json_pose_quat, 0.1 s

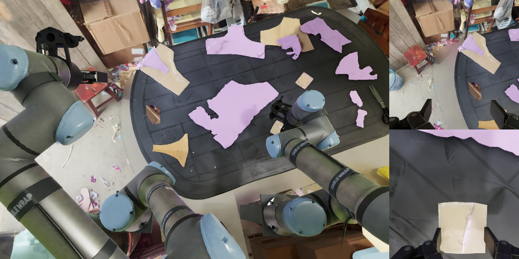R 361 -340 49, 1 -6 -100, 88 -48 4, 66. L 374 375 437, 46 1 -89, 2 -100 -1, 87. Camera 22 51 1026, 32 1 -95, 2 -100 0
{"right": {"position": [0.361, -0.340, 0.049], "rotation": [0.029, 0.861, 0.508, -0.012], "gripper": 0.066}, "left": {"position": [0.374, 0.375, 0.437], "rotation": [0.005, -0.971, -0.009, -0.239], "gripper": 0.087}}

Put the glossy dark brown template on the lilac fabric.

{"right": {"position": [0.423, -0.297, 0.068], "rotation": [0.026, 0.772, 0.635, -0.013], "gripper": 0.056}}
